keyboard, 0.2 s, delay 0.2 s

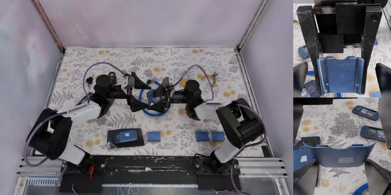R 0 775 431, -100 0 0, 0 1 100, 58. L -5 725 429, 100 0 -1, -1 1 -100, 84. Camera 950, -2 86 50, 100 2 0

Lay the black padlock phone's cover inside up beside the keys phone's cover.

R> x41
